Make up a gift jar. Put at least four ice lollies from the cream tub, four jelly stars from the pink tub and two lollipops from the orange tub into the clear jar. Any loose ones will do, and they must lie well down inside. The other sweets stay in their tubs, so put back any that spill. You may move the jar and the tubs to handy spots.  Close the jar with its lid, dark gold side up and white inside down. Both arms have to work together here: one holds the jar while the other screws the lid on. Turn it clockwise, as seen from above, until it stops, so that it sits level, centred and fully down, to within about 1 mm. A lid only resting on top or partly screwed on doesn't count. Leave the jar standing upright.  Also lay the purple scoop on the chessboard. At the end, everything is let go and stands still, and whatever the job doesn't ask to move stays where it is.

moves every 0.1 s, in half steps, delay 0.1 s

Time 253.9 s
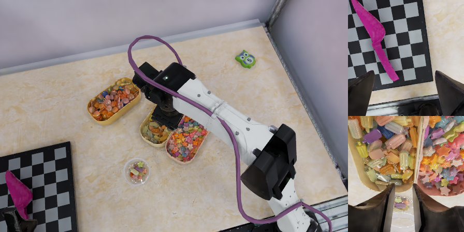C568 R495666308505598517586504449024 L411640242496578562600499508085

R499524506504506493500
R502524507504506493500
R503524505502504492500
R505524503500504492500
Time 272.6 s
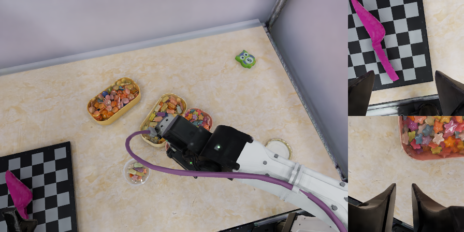C568 R515661278476595518564501577022 L411640242496578562600499508085

R655486547515542508500
R657488541513540505500
R659492539511536505500
R658494535510534502500
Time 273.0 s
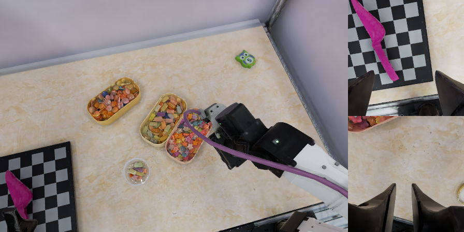C568 R540660284480594528582500558022 L411640242496578562600499508085

R658498529508530502500
R657500524508528502500
R655502522508526502500
R656502520506524501500
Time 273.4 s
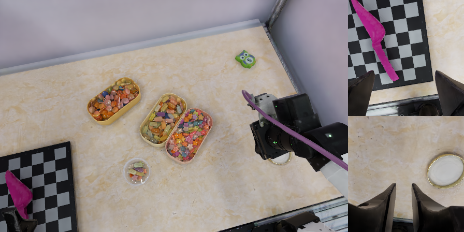C568 R567661289487593534593500536022 L411640242496578562600499508085

R651506521506522501500
R649510524508520502500
R608540522508510502500
R570562524508502500500
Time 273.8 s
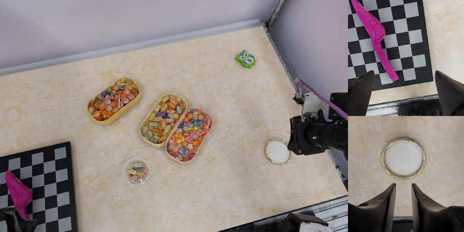C568 R592663291493593536599501516022 L411640242496578562600499508085

R528550519510492500500
R510528517510492500500
R508500518513494499500
R510492517511496499500
